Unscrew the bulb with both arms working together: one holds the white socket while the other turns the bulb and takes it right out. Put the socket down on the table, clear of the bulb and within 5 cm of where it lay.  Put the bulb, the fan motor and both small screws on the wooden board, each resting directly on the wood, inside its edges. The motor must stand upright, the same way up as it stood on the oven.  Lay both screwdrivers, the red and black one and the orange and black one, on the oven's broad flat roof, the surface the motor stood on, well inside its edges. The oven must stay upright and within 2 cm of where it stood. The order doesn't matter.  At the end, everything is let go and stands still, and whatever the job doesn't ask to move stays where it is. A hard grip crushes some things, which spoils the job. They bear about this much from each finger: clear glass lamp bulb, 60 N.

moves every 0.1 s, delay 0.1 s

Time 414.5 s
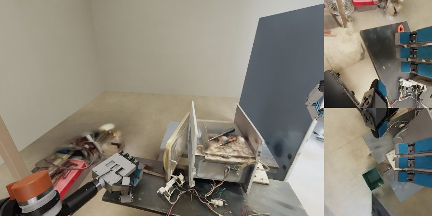C526 R650569370520596479519475405034e658535292 L466642358491599505504495600041e365605306 E500524

B499501476
B499501482
B499501487
B499501492
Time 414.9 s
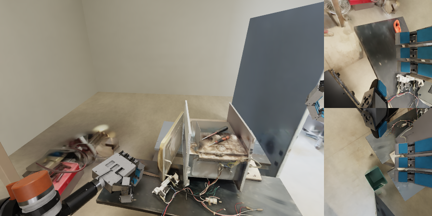C526 R652566366520596479519475405034e659533287 L468640354491599505504495600041e366603302 E500524

hold
hold
hold
hold
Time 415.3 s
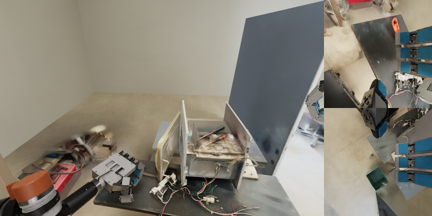C526 R651566366520596479519475405034e659533288 L467640354491599505504495600041e365603302 E500524

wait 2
L497500505501499500506
L493501509501498499506
L492502511
L492502511499498499500e495493502
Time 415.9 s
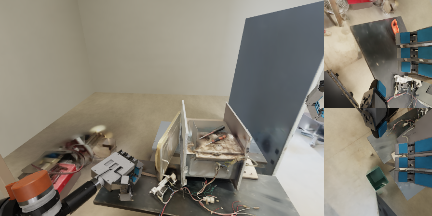C526 R651566366520596479519475405034e659533288 L466640357492599506502494600044e365603301 E500524

L491501511
L491501512500498500500
L491502512
L495501507
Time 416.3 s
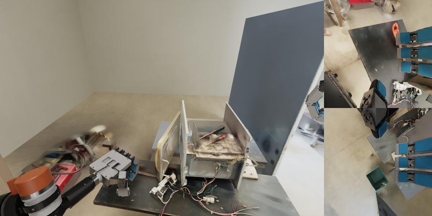C526 R651566366520596479519475405035e659533288 L462641361493600505500495600044e363601302 E500524

L495500507500498499507
L493501510500498498507
L492502511500498499500
L491502511
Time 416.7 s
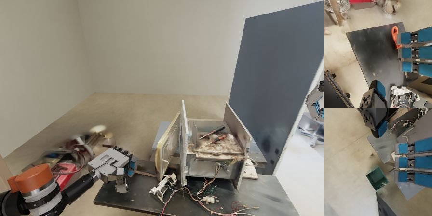C526 R651566366520596479519475405035e659533288 L460641365494600505497495600049e361601301 E500524

L492502511500498499500
L491501512
L492502511499498499500e497495501
L495501507
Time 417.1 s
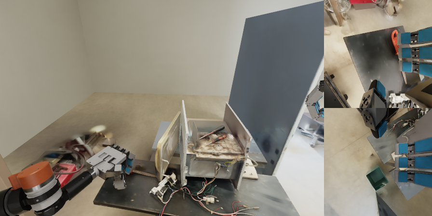C526 R651566366520596479519475405035e659533288 L456642370495600504494496600049e360601301 E500524

L495500507500499500508
L493501510500498499508
L491501511500498499505
L491502511500498499500
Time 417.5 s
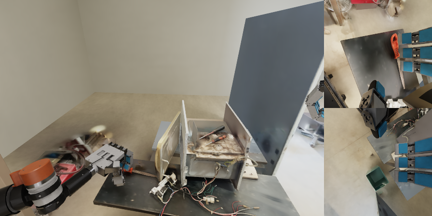C526 R651566366520596479519475405035e659533288 L454643374496600503492496600055e360600301 E500524

L492502512
L492502511499498499500
L491501511
L495500507
